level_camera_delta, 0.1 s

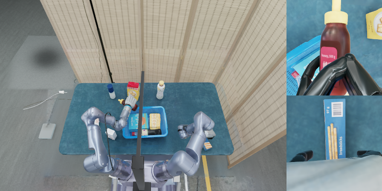R 462 1248 466, -8 97 24, 95 0 30, 86, tips -17 77 134, -25 149 142, -29 79 91, -40 82 72, -55 80 61. L -122 1159 685, -8 99 11, 48 -6 87, 51, tips 16 89 123, 34 132 140, 32 78 86, 43 81 68, 57 78 58. Camera 1325, -1 83 56, 100 1 0

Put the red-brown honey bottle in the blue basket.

R500500500500500500497t500500500i500500500 L534503491498489501449t500500500i500500500
